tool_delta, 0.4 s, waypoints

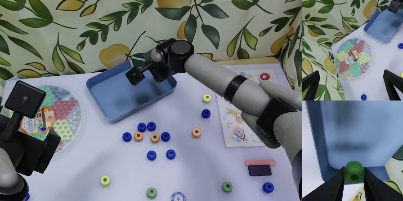R 23 759 569, -4 99 16, -54 -16 83, 26. L -225 459 243, -8 59 80, 87 43 -23, 89. Camera 827, 0 85 53, 100 0 0

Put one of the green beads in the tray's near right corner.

R503507524499501500474
